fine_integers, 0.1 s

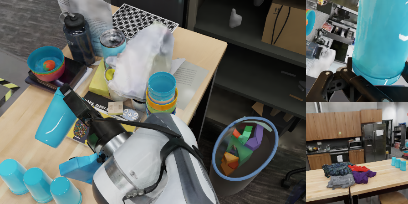R 468 471 358, 51 86 0, -28 16 95, 74. Camera 145 159 910, 54 20 -82, 35 -94 0
46751,47090,35764,1921,18700,17143,7398

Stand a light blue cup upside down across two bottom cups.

44008,49582,34050,4230,20050,17743,5301
